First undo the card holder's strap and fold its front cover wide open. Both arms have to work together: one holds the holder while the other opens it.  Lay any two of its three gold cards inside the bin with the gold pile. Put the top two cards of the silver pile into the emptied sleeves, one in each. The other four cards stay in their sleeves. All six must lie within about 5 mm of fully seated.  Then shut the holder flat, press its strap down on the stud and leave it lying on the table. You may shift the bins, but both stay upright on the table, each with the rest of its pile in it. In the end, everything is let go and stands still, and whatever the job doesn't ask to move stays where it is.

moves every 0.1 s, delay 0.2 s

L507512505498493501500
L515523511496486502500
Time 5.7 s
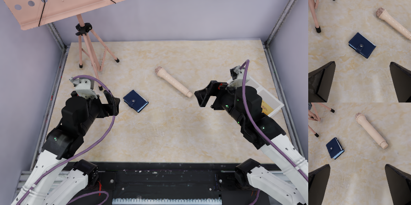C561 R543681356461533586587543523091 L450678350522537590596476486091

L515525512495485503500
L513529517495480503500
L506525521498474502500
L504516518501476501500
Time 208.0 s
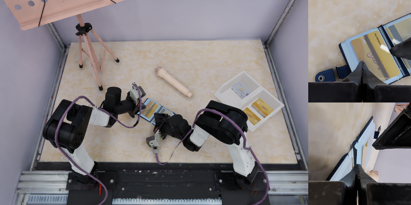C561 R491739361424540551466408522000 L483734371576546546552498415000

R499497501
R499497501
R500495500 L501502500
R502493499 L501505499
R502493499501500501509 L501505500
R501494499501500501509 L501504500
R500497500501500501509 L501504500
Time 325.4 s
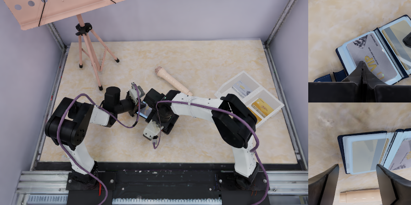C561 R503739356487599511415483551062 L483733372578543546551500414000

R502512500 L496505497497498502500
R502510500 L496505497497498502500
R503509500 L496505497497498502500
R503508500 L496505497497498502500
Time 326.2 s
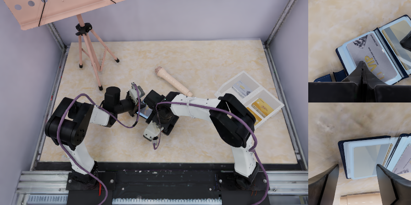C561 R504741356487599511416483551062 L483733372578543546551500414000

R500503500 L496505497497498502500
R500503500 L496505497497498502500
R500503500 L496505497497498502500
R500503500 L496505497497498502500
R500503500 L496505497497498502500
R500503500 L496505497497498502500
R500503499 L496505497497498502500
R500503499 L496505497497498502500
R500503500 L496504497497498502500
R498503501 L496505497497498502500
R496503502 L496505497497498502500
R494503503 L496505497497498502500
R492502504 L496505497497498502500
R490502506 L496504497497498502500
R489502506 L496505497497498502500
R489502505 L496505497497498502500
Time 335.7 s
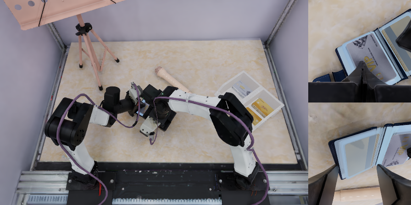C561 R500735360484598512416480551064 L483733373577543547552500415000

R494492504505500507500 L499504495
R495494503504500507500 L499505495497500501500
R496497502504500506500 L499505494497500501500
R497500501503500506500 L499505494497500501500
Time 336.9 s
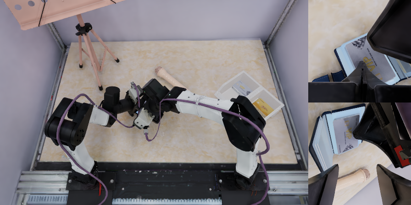C561 R486720368455584530426446540063 L482733373577543547553500415000

R535528479489504486500 L499504494
R535528478489504486500 L499505494
R535528478489504486500 L499505494
R535527479489504486500 L499505494
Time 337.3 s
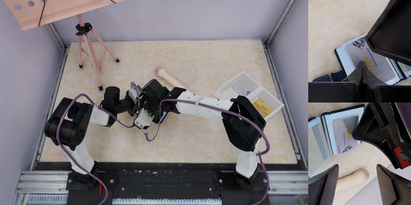C561 R486721368454584530426446540063 L482733373577543547553500415000

R532523481490504487500 L499505494
R528518484491503488500 L499505494
R525515486492503489500 L499505494
R522512489493502490500 L499505494
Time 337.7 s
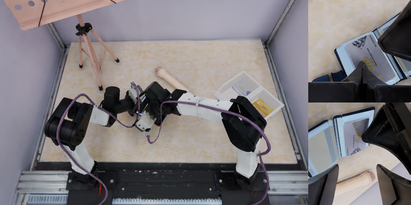C561 R489724365458586527425450542063 L482733373577543547553500415000

R519511491494502491500 L499504494
R515509493496501493500 L499505494
R511506495497500495500 L499505494
R506504497498500497500 L499505494
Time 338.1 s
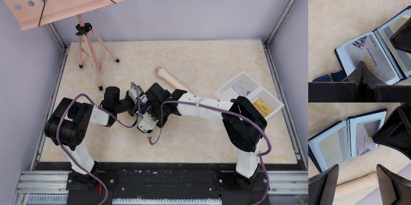C561 R493727363463590524423456546063 L482733373577543547553500415000

R504502498 L499505494
L499505494
L499505494
R498499501 L499505494
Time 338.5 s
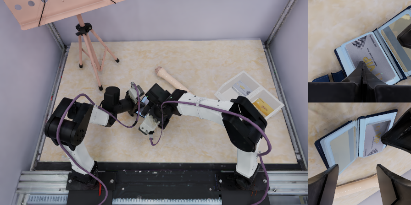C561 R495728361466591522421459547063 L482733373577543547553500415000

R498499501 L499505494
R498499501 L499505494
R498499501 L499505494
R498499501 L499505494
R499499501 L499505494
L499505494
L499505494
R506499497503500504495 L499505494
R513499492506500509495 L499505494
R519499488508500513492 L499505494
R518495491511500516495 L499505494
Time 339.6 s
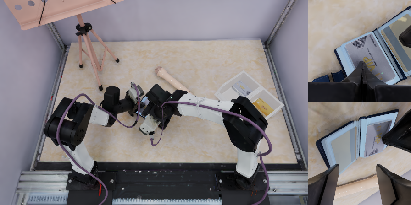C561 R497729359465591523422458546059 L482733373577543547553500415000

R509496499513500520491 L499505494
R503501501513499521494 L499505494
R496501504510498517500 L499505494
R491501506509497516495 L499505494
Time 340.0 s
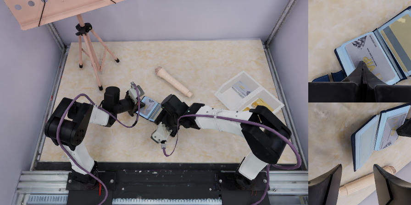C561 R507730354455584531428446544049 L482733373577543547553500415000

R488498507509497515495 L499505494
R491500505508497514500 L499505494
R492500504506498511500 L499505494
R490498506506498510500 L499505494
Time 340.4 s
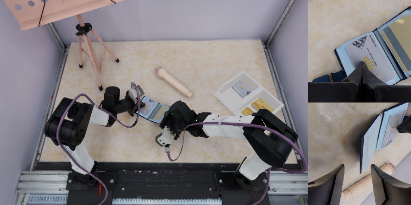C561 R508734354447577535434436540045 L482733373577543547553500415000

R489498506505498510500 L499505494
R491503505504498508500 L499505494
R493508503503498507500 L499505494
R493509503502498505500 L499505494
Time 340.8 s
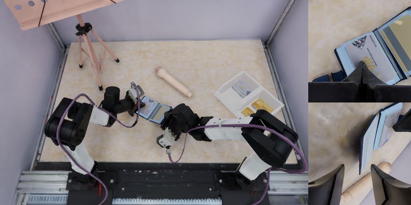C561 R507733355442571539439430536045 L482733373577543547553500415000

R494508502501498504500 L499505494
R494504502501498503500 L499505494
R495503502501498503500 L499505494
R496505500 L499505494
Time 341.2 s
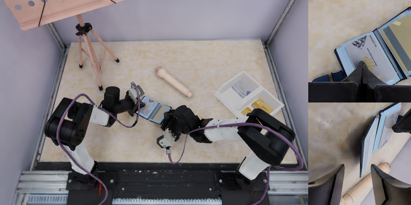C561 R506734355440569540441428535045 L482733373577543547553500415000

R497506500 L499505494
R498506500 L499505494
R499503500 L499505494
L499505494
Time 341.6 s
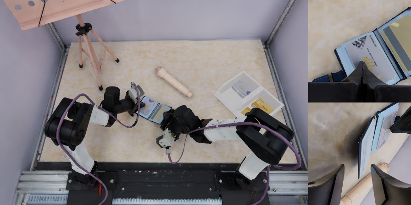C561 R505735355438568540441427534045 L482733373577543547553500415000

L499505494
L499505494
L499505494
L499505494
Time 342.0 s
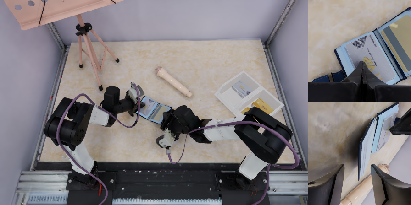C561 R505735356437567539442426534045 L482733373577543547553500415000

L499505494
R495501503 L499505494
R490502508499499499500 L499505494
R485501511500498500500 L499504494
R480496515 L499505494
R482485514502498503500 L499505494
R484477511503499505500 L499505494
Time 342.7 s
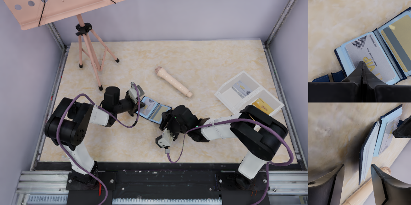C561 R502737357438569538440427534045 L482733373577543547553500415000

R485470510504499506500 L496493496
R485465509504499508500 L492480499
R478461513505500509500 L487471501497500501500
R473459516505500509500 L486463506498499499500
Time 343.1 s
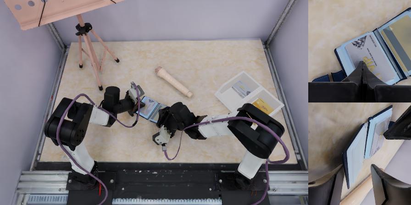C561 R499734359435566539442425532045 L482733372576545546553498415000

R466464519504500507500 L484463515497496495500
R464472520502500505500 L486463523496492490500
R464485521 L487463528496490486500
R466497519 L488462531496488484500
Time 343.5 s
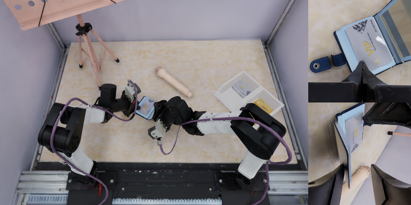C561 R492723366430558543449418526045 L475734371571556542558486420000

R470505519497500499500 L490459536497488482500
R473508521497500499500 L491458538497488481500
R480513520 L491458539498488481500
R486517520 L490458539498488481500
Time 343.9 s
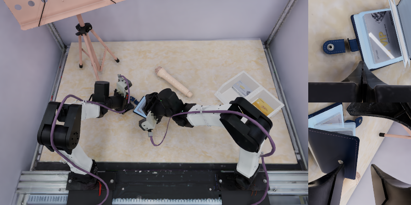C561 R483723374430557543449418526045 L467736374568559543570467436000

R495520513 L490458539498488482500
R500519510 L489458540498488482500
R502514506 L488458540498488483500
R502511502 L487460539498488483500
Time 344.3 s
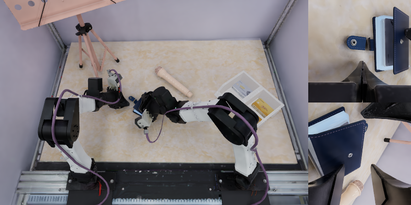C561 R480731377431560541447420529044 L460736379566560544575449457000

R502510500 L487460538498488483500
R502510499 L488461537500489484500
R502510499 L492460534504492487500
R503510498 L498460531509496490500
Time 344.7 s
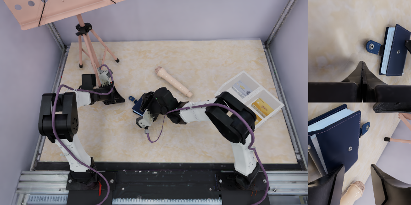C561 R480731378429557542450418526044 L454736383565562544574436481000

R503510498498501498500 L503459528513500492500
R503510498498501498500 L506463527516502494500
R503510498497501498500 L507466527518503495500
R503510497497501498500 L508469527519503495500
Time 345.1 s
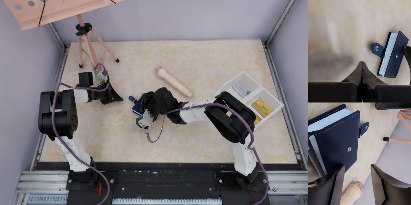C561 R480731378429556542450417526044 L452737384565562543572431491000

R504510497497501498500 L507468527519503496500
R504509497497501498500 L507469527520502496500
R503509497497501498500 L508471525519502496500
R503509497497501498500 L509473524519503496500
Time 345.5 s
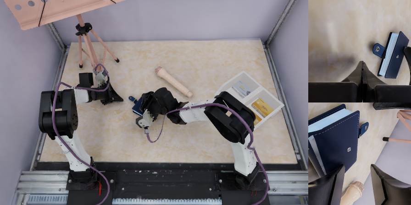C561 R480731378429556542450417526044 L452737384565562543572431492000

R503509498497501498500 L510474524519503496500
R503509497497500498500 L510471526520503497500
R503509498497500498500 L509469526520503497500
R503509498497500498500 L508468526520503497500
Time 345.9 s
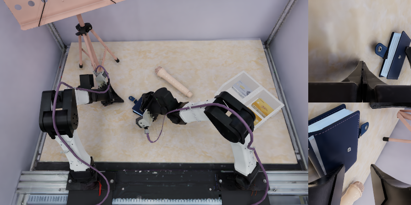C561 R480731378429556542450417526044 L453739383565562544571430492000

R503508497497500498500 L506468526519503497500
R503508497497500498500 L506468526519503497500
R503509497497500498500 L506468526519503497500
R503509497497500498500 L506469525518503497500
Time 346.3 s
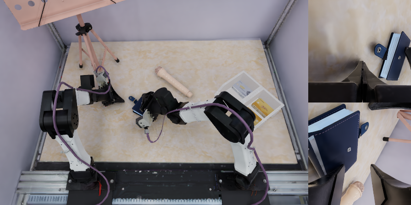C561 R480731378429556542450417526043 L454739384565561545571430492000

R503508497497500498500 L505470523517503498500
R503508497497500498500 L503473520515502498500
R503509498497501498500 L501476518513501499500
R503509497497500498500 L500480516511501500500
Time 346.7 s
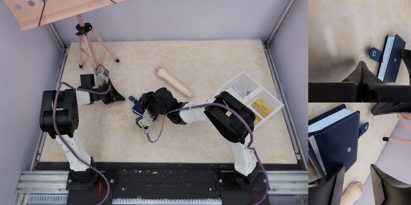C561 R480731378429556542450417526043 L455736386568557547569429486000

R503509498497500498500 L499487512507500501500
R503509498497500498500 L499495507503500501500
R503508497497500498500
R503508497497500498500 L499504498
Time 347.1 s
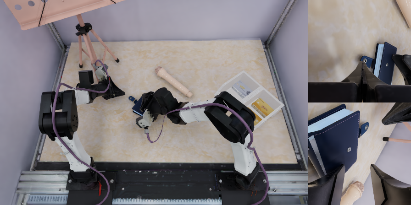C561 R480731378429556542450417526043 L455730390568551552569431478000

R503508497497500498500 L499504498
R503508497497500498500 L499504498
R503509497497500498500 L499504498
R503508497497500498500 L499504498
R503508497497500498500 L499504498
R503508498497500498500 L499504498
R503509497497500498500 L499503499
R503508497497500498500 L499503499
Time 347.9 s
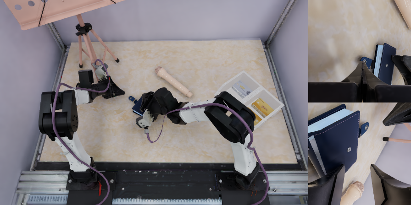C561 R480731378429556542450417526043 L455730390568551552569431478000

R503508498497500498500 L499503500
R503508498497500498500 L499502500
R503508497497500498500
R503508497497500498500 L501509502500501500500
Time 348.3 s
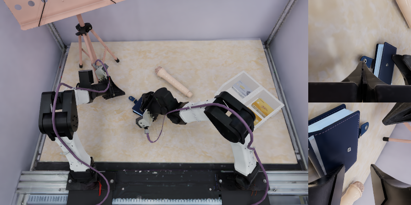C561 R480731378429556542450417526043 L455731390568552551569431478000

R503508498497500498500 L503516503500502500500
R503508498497501498500 L505522504500503500500
R503508498497501498500 L506525505500504500500
R503508497497500498500 L507520504502503500500
R503508497497500498500 L506514504503502500500
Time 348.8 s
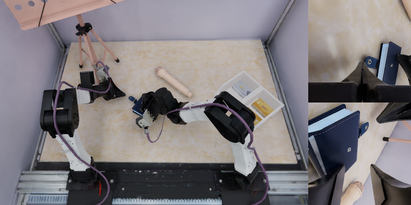C561 R480731378429556542450417526043 L456736390569554549569430479000

R503508498497500498500 L509507500503501499500
R503508498497500498500 L512506496
R503508497497500498500 L516507491
R503508497497500498500 L517508487
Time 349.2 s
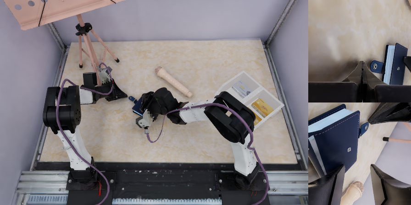C561 R480731378429556542450417526043 L458738391570552549569432475000

R503508497497500498500 L511506489
R503508497497500498500 L508506489497499499500
R503508497497500498500 L508499488496499499500
R503508497497500498500 L510491487495500499500
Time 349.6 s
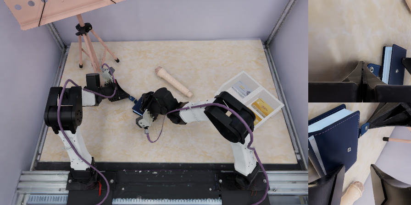C561 R480731379429556542450417526043 L460738391570551551569433473000

R503508498498500498500 L514484484495500498500
R503507498 L518478481495501497500
R503508498498500498500 L525479477495501497500
R503508497498500498500 L528485473494501497500
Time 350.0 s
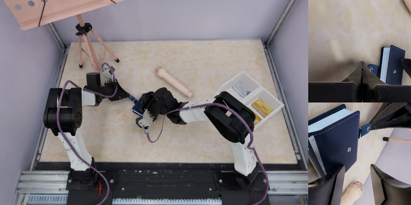C561 R480731379429556542450417526043 L462734390568551552570434473000

R503508497498500498500 L526495473493499498500
R503507498498500498500 L522501477494497498500
R503507498498500498500 L513503484495496498500
R503507498 L511505487496496498500
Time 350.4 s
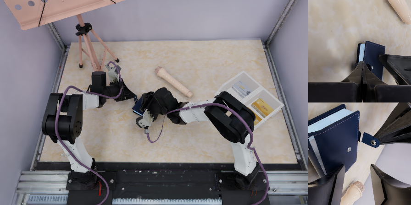C561 R480731379429556542450417526043 L471730384571552548568433471000

R502506498 L510505489497497498500
R502506498 L513506488498498498500
R502506498 L513509488498499498500
R502506498 L511510488497499498500
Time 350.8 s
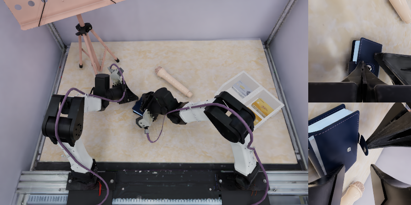C561 R480731379429556542450417526043 L473731382570552550569433474000

R502506498 L509511488496500498500
R502506498 L508514488496500499500
R502506498 L505516490496499499500
R502506498 L503516493496498499500
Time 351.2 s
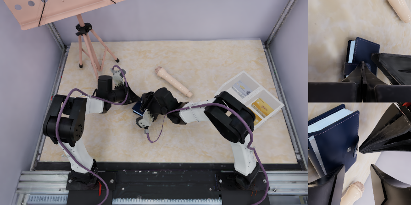C561 R480731379429556542450417526043 L476731381570551549569433472000

R502506498 L500514495497498499500
R502506498 L500513495496498499500
R502506498 L499513494496498499500
R502506498 L499513493496498500500
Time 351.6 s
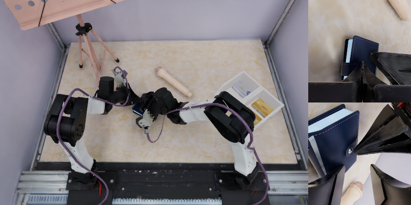C561 R480731379429556542450417526043 L477732381571551549568432472000

R502506498 L499513493496498500500
R502506498 L499513493496498500500
R502506498 L499513493495498500500
R502506498 L499513493495498500500
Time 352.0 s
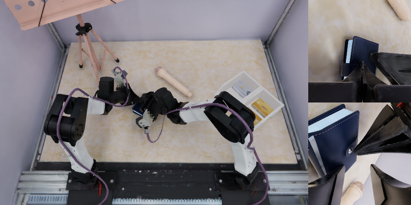C561 R480731379429556542450417526043 L477732381571549550568432471000

R502506498 L499513493495499501500
R502506498 L499513493495500502500
R502506498 L498513493495500502500
R502506498 L498512492495500502500
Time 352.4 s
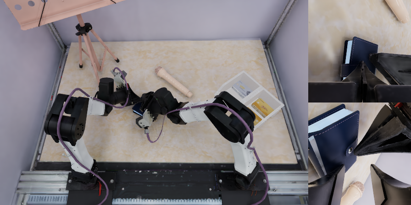C561 R480731379429556542450417526043 L477732381571548551567431472000

R502506498 L498512492495500502500
R502506498 L498512492495500502500
R502506498 L498512492495500502500
R502494498 L499500492495500502500
R502482498 L499488492495500502500
R505472495 L495478493495501502514
R509462491 L491467494496501502508
R517453482 L477459500499501501527
R522446475503500502500 L465453506502501500518
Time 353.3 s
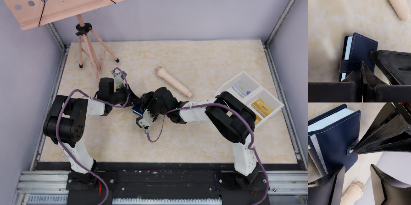C561 R482731377431561540447421530043 L476731378570553548568431477010

R524437473506500505500 L456445514507501498537
R520429475509500508500 L455440516509502497523
R507433489511500510500 L473448510510505497516
R497443500512500510500 L489458506510506497500
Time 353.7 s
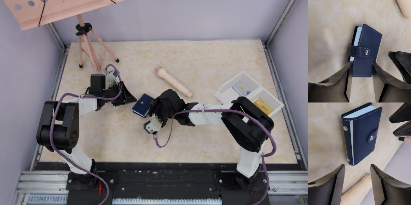C561 R494728366436568535442427536043 L464726379566558547571431485048

R489455506511500509500 L500466503510507497500
R488462507511500509500 L503468505510506497500
R487460508511500509500 L503466508512505497500
R486459509512499510500 L502466511512504497500
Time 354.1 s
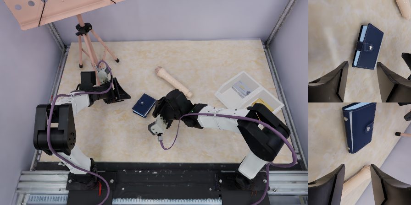C561 R496724364436568536442427536043 L460724378567559545571431486049

R485459509512499510500 L502467511512503497500
R486461509511499510500 L501475509509502498500
R488469508509499508500 L500489505505501499500
R491481507506499505500 L499499503
